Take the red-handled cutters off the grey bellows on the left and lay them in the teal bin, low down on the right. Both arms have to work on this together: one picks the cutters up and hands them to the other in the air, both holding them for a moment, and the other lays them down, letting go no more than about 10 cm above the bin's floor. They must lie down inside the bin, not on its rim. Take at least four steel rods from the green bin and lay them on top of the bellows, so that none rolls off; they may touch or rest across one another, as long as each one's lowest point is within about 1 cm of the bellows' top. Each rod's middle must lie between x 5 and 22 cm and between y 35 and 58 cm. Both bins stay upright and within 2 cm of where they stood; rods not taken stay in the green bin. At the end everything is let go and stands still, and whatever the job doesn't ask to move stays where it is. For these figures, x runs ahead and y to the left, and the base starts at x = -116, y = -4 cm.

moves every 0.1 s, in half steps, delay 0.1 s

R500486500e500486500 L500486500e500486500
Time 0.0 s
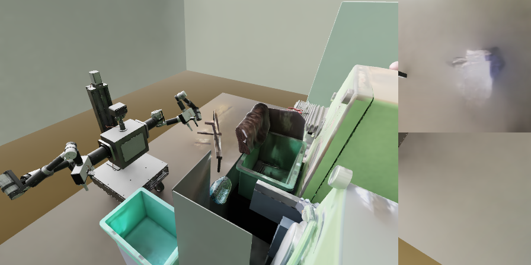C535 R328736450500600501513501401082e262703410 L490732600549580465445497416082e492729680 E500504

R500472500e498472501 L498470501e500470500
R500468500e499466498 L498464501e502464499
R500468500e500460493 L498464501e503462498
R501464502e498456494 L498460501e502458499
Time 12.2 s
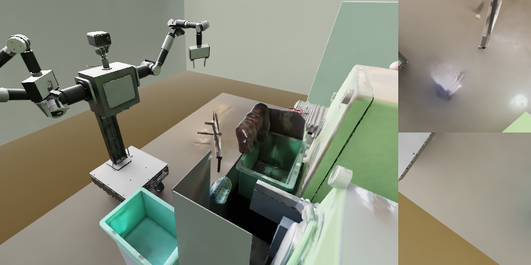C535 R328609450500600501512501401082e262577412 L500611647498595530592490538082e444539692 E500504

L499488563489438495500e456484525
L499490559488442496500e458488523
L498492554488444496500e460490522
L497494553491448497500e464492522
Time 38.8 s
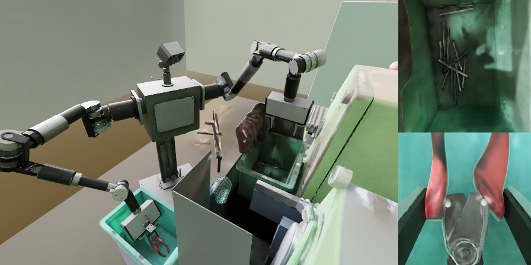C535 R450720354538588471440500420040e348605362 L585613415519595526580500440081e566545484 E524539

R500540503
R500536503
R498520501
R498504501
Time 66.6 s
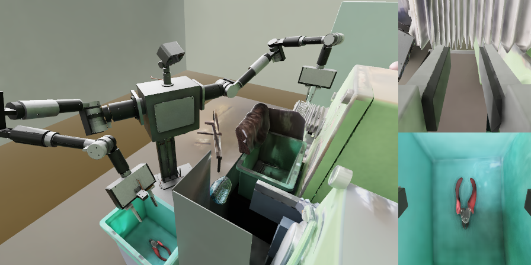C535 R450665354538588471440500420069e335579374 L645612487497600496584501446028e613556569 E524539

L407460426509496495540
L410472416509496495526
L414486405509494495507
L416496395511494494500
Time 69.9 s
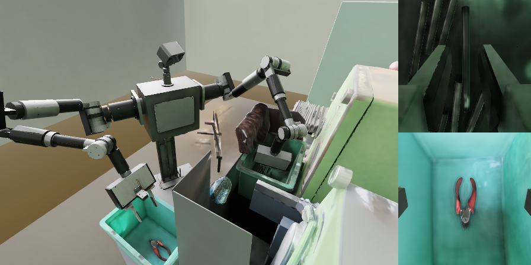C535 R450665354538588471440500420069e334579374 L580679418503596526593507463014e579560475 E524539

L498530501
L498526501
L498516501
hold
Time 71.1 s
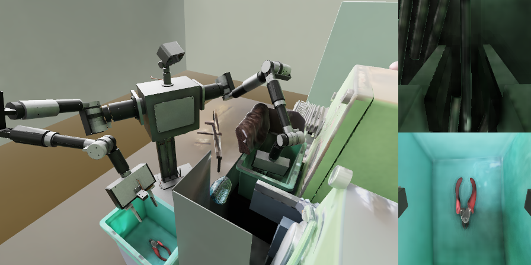C535 R450665354538588471440500420069e334579374 L580686418502596527593508463014e580564472 E524539

L500504500
hold
L500504500
L500504500
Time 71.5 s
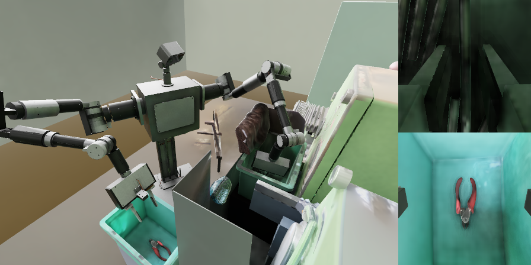C535 R450665354538588471440500420069e334579374 L580687418502596527593508463014e580564472 E524539

hold
L502502499
L503504500
L500500500
L500500500
hold
L500498500
L500496500
hold
L500500500500500500486
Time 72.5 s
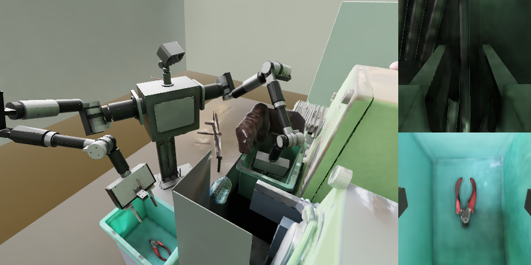C535 R450665354538588471440500420069e334579374 L580687418502596527593508463014e580565472 E524539

L500500500500500500486
hold
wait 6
L500482500
L500464500
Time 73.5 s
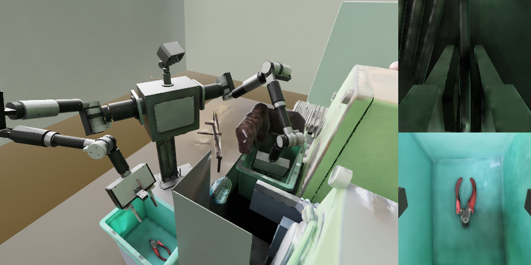C535 R450665354538588471440500420069e334579374 L580687418502596527593508463005e580564472 E524539

L503446497499500498496
L505432496496500495496
L508428494497500493496
L511422491495500491496
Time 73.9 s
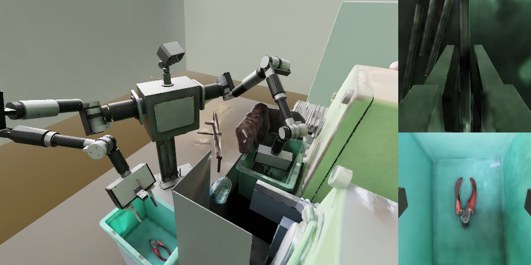C535 R450665354538588471440500420069e334579374 L582674418505596526593505464005e577558476 E524539

L508442491495500491496
L503462495498500494496
L502482499
L502494499
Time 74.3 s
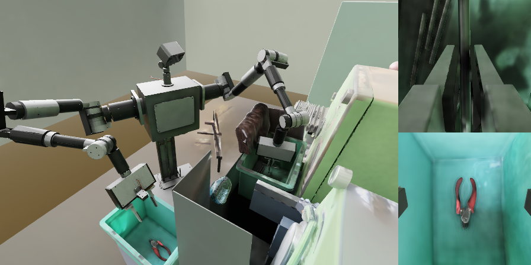C535 R450665354538588471440500420069e335579374 L583665417509597524593500464005e575553479 E524539

hold
hold
L500480500
L500460500
L501422502
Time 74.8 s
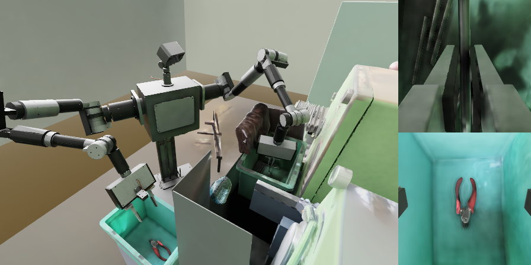C535 R450665354538588471440500420069e334579374 L583662417510596525593500464005e574552480 E524539

L503394503
L512376511497502500496
L519370523497504500496
L523366528497504500496
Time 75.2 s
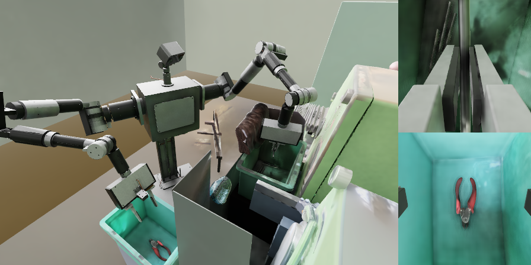C535 R450665354538588471440500420069e334579374 L585640420510596525593500463005e572545487 E524539

L524370530499504498496
L533382541500504500496
L539396548498504501496
L550422562497506500496
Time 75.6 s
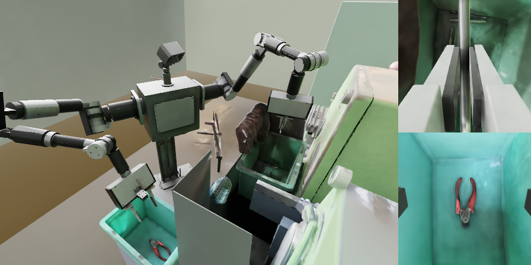C535 R450665354538588471440500420069e334579374 L590614427510597524591501459005e573538498 E524539

L562442574497506500496
L571468592500506500496
L580484600500506500496
L582494606
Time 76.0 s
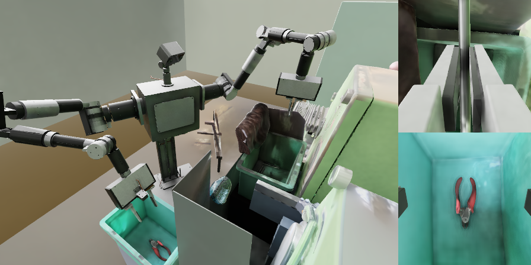C535 R450665354538588471439500420069e334579374 L606604447512596523589500454005e581533517 E524539

L584496607498504501496
L585498609498506501496
L583500603498506501496
L585512599498506501496
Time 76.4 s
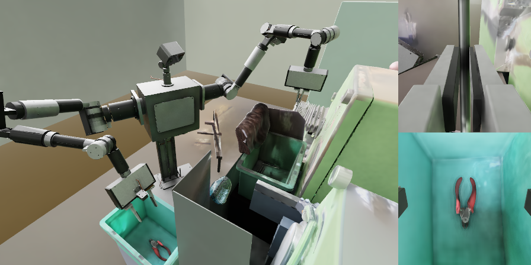C535 R450665354538588471439500420069e334579374 L622603467513596523587500451005e590533536 E524539

L585524593498506501496
L585542583
L586554575498504501496
L588570568498506501496
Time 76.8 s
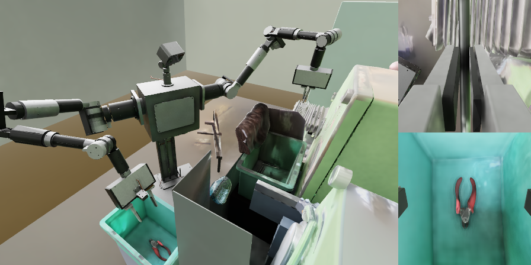C535 R450665354538588471439500420069e334579374 L644612488514597522585499447005e602541554 E524539

L589580562
L581578556501504502496
L573572549
L552558535
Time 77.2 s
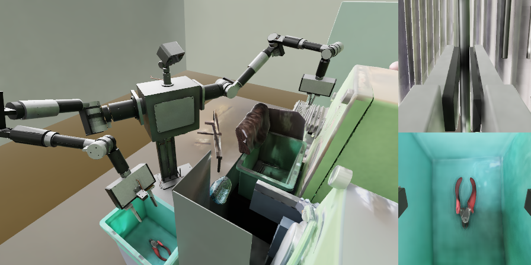C535 R450665354538588471440500420069e334579374 L660626499515596522583500444005e610550563 E524539

L534546524498502501496
L518538513
L508534507
L503530503
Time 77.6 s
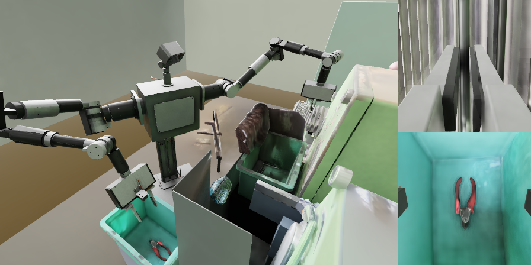C535 R450665354538588471440500420069e334579374 L666635504515597521582500443005e615555567 E524539

L500528500
L500516500
L500504500
hold
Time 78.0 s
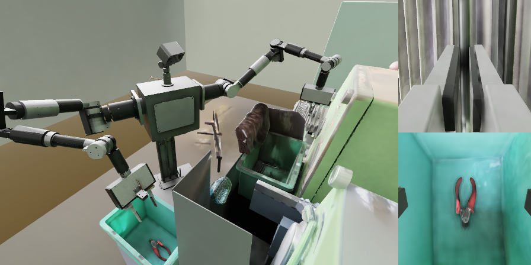C535 R450665354538588471440500420069e334579374 L667640504515597521582500443005e616557567 E524539

hold
L500500500500500500514
L500500500500500500511
hold
hold
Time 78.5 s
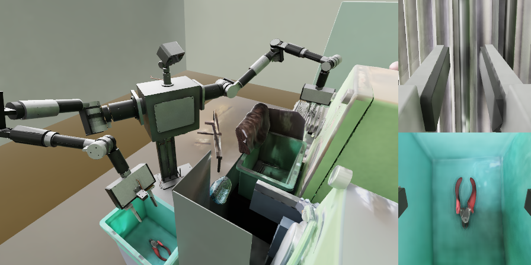C535 R450665354538588471440500420069e334579374 L667640504515597521582500443016e616557567 E524539

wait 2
L498480501
L497460500
L480438485
L463426473
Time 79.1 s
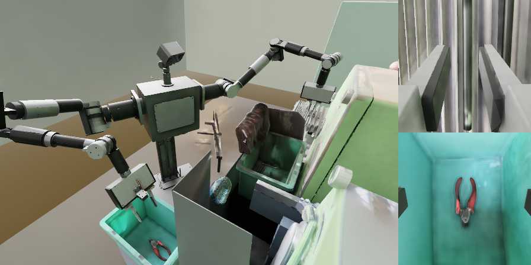C535 R450665354538588471440500420069e334579374 L666635504514597521583500444016e614555566 E524539

L438420458498502501500
L418418445
L414420438497502500500
L410422436498502501500
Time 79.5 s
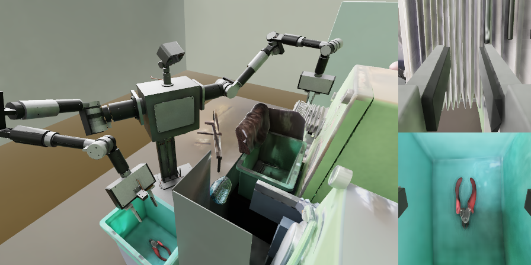C535 R450665354538588471440500420069e334579374 L651618494513597520582500443016e607546561 E524539

L411436428497504503540
L412448419496504501540
L413464411497504503540
L416478405495504504526
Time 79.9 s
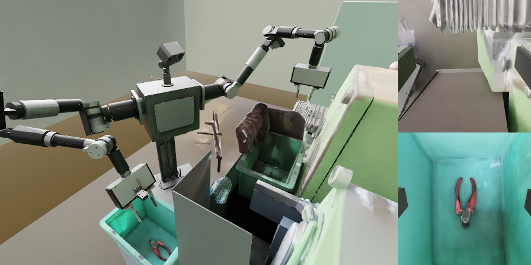C535 R450665354538588471440500420069e334579374 L630605475511598516581500441075e596537548 E524539

L416492395495504504507
L415498391495504504500
L416502388495504504500
L416502388494504505500
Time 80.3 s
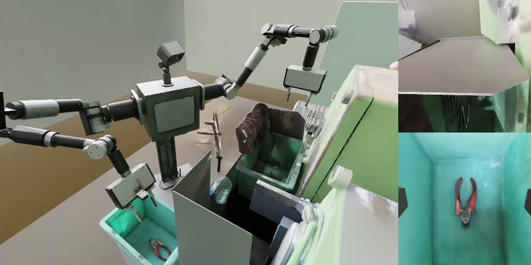C535 R450665354538588471440500420069e335579374 L612603453508599512579501439081e589533531 E524539

L418506391494506505500
L419510393495506504500
L424530399495504504500
L429552405494504505500
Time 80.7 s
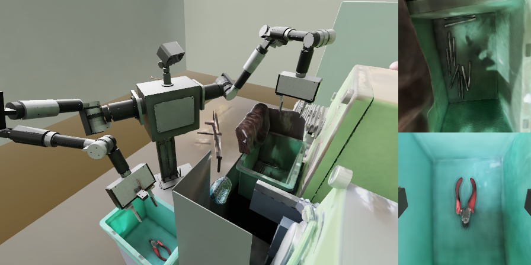C535 R450665354538588471440500420069e335579374 L597605432505600507577500437081e583534516 E524539

L438578416494506505500
L444596424495506507500
L456612445497504505500
L467620459495502504500
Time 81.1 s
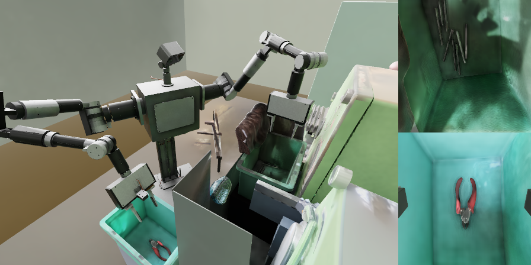C535 R450665354538588471440500420069e335579374 L583625413501600500575499434081e582540502 E524539

L482628481
L495634497
L498618504
L499598506
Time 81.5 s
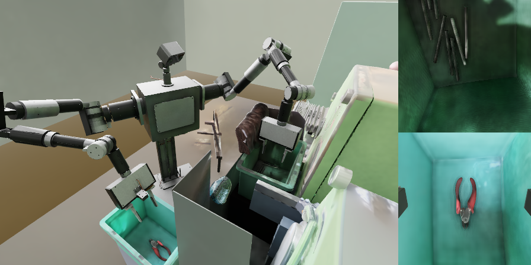C535 R450665354538588471440500420069e334579374 L580648410500600499574499433081e585545496 E524539

L500568503
L500546503
L500520503
L498506501
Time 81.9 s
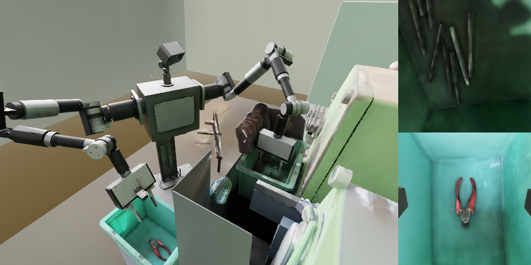C535 R450665354538588471440500420069e334579374 L580662410500600499574500433081e587549492 E524539

hold
hold
L503516500500500500460
L504534499499500498460
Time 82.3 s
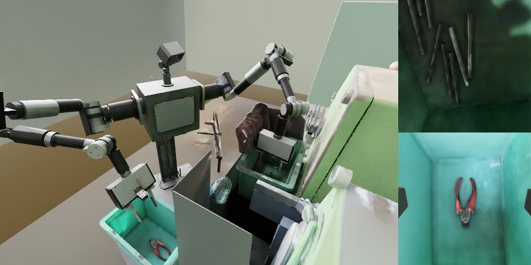C535 R450665354538588471440500420069e334579374 L580662410500600499574499433069e587549491 E524539

L504552499499500498460
L504562499499500498470
L504564502499500496489
L504564502
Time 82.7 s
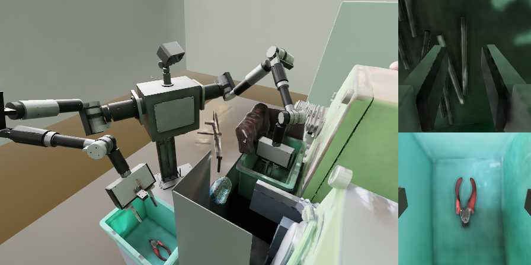C535 R450665354538588471440500420069e334579374 L581675409502600497574496433016e588553488 E524539

L503550500
L501540502
L501532502
L501528502
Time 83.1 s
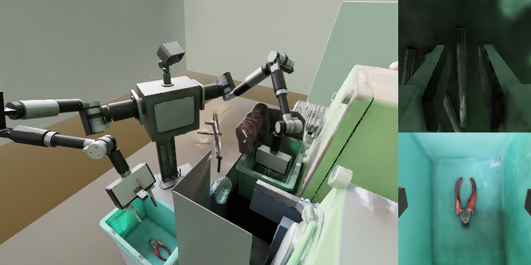C535 R450665354538588471440500420069e334579374 L582684409503600497574496433015e588557484 E524539

L500516500
L498504501
hold
hold
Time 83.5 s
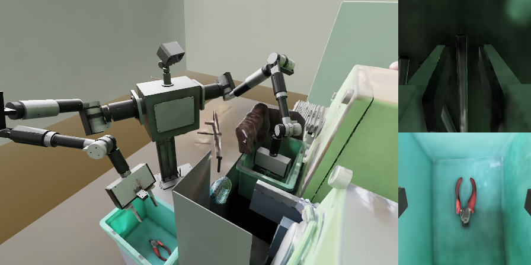C535 R450665354538588471440500420069e334579374 L582686410502600497574496433015e589558483 E524539

hold
hold
L500500500
L500502500
L500504500
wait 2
L500504500
L500506500
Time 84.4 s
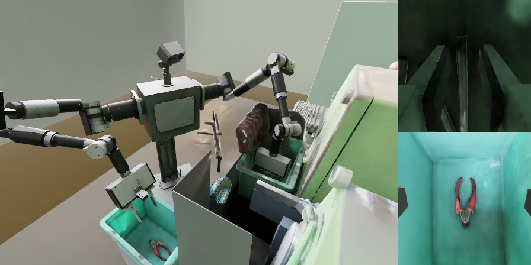C535 R450665354538588471440500420069e334579374 L582687409503600497574496433015e589558483 E524539

hold
L500502500
L500504500
L500504500
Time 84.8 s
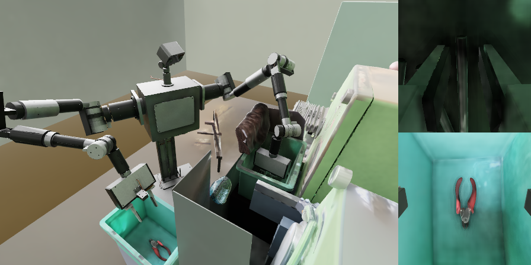C535 R450665354538588471440500420069e334579374 L582687409503600497574496433015e589558483 E524539

L500504500
L500506500
L500506500
L500500500
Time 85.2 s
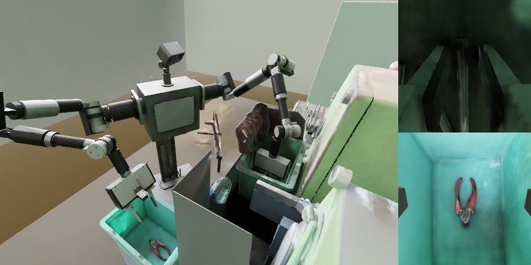C535 R450665354538588471440500420069e334579374 L582688409503600497574496433015e589559482 E524539

L500500500
L500500500
L501498502
L500496503
hold
L500500500500500500485
L500500500500500500485
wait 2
